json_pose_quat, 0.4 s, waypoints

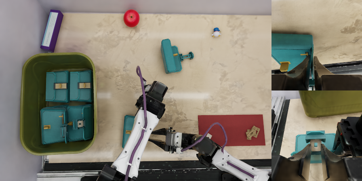R 213 120 122, 11 99 -8, 99 -11 -1, 22. L 269 125 64, -8 -5 -100, -8 -100 6, 3. Camera 307 199 870, 12 -4 -99, -1 -100 4
{"right": {"position": [0.213, 0.120, 0.122], "rotation": [0.455, -0.551, -0.487, -0.502], "gripper": 0.022}, "left": {"position": [0.269, 0.125, 0.064], "rotation": [0.028, 0.998, -0.039, -0.041], "gripper": 0.003}}

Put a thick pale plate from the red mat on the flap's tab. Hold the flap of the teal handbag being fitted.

{"right": {"position": [0.210, 0.127, 0.124], "rotation": [0.459, -0.548, -0.487, -0.502], "gripper": 0.037}, "left": {"position": [0.267, 0.117, 0.064], "rotation": [0.043, 0.998, -0.033, -0.042], "gripper": 0.000}}
